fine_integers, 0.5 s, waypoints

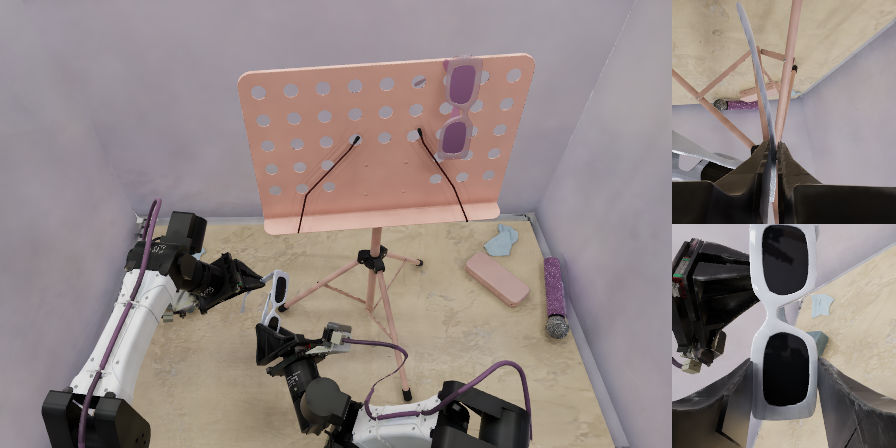R 282 120 237, 94 33 12, 30 -59 -75, 46. L 370 156 259, 29 -44 -85, 94 32 15, 4. Camera -126 2 1017, 65 0 -76, -1 -100 -1
28223,12046,23727,-16052,4280,-15546,4591,37011,15590,25899,15571,20956,-2610,423

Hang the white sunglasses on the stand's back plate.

28224,12021,23609,-16017,4348,-15625,3608,36850,15741,25841,15619,21050,-2629,2422
